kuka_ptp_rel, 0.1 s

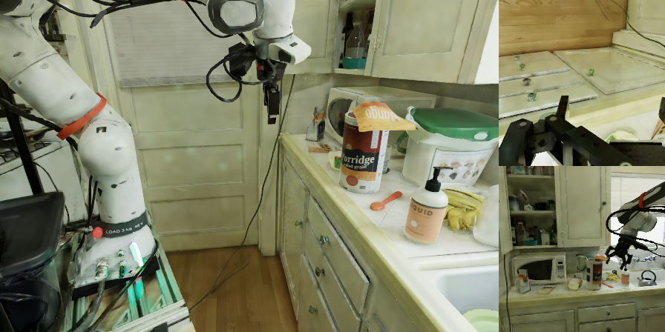R joints -5 -33 -16 -138 16 111 1, 406 -79 260, 21 33 -92, 40 83 39, 88. Camera 9 -688 396, 44 82 -37, 88 -48 -2

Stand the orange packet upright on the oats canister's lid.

PTP_REL {A1 0.22, A2 0.73, A3 -2.38, A4 0.60, A5 1.96, A6 0.29, A7 -1.87}
